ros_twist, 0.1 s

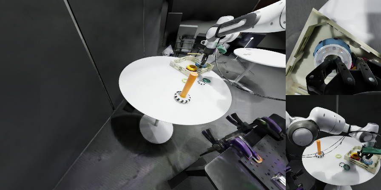R 732 -302 49, -2 1 -100, -60 80 2, 32. Camera 278 509 437, 63 -29 -72, -42 -91 1

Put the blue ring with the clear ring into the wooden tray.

twist: {linear: {x: 0.000, y: 0.000, z: -0.034}, angular: {x: 0.00, y: 0.00, z: 0.00}}
gripper: {position: 0.000}
